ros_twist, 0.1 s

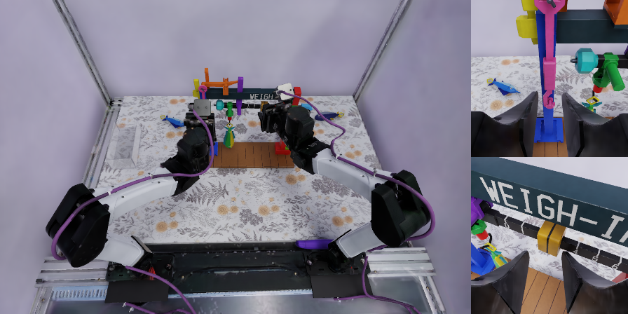R 421 -92 261, 93 35 -10, 36 -93 0, 37. L 376 109 280, 100 -2 2, -2 -100 -1, 27. Camera -199 42 899, 57 -4 -82, -3 -100 2

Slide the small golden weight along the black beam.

right_twist: {linear: {x: -0.003, y: 0.000, z: 0.004}, angular: {x: 0.00, y: 0.00, z: 0.00}}
right_gripper: {position: 0.036}
left_twist: {linear: {x: 0.000, y: 0.000, z: 0.000}, angular: {x: 0.00, y: 0.00, z: 0.00}}
left_gripper: {position: 0.027}
